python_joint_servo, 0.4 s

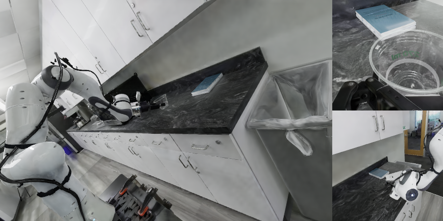R joints 33 37 -3 -107 -98 129 -40, 696 219 97, 80 -45 -40, -49 -87 -2, 81. Camera 120 -692 382, 50 81 -30, 62 -58 -53
arm.servo_j([0.574, 0.643, -0.054, -1.864, -1.711, 2.243, -0.698])
arm.gripper.move(0.081)

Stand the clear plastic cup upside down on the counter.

arm.servo_j([0.570, 0.622, -0.053, -1.884, -1.676, 2.247, -0.743])
arm.gripper.move(0.080)
